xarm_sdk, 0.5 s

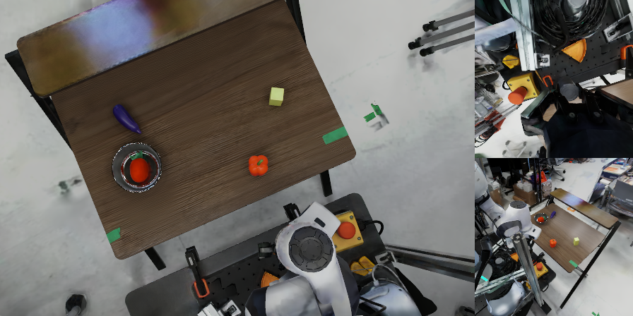R 291 -66 123, -1 2 -100, 29 96 1, 43. Camera 370 19 1317, 12 -5 -99, -37 -93 0
arm.set_servo_cartesian([290.5, -66.2, 122.7, 179.2, -1.1, 163.2])
arm.set_gripper_position(413)

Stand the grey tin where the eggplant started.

arm.set_servo_cartesian([287.9, -69.5, 136.8, 179.8, -1.0, 162.9])
arm.set_gripper_position(32)
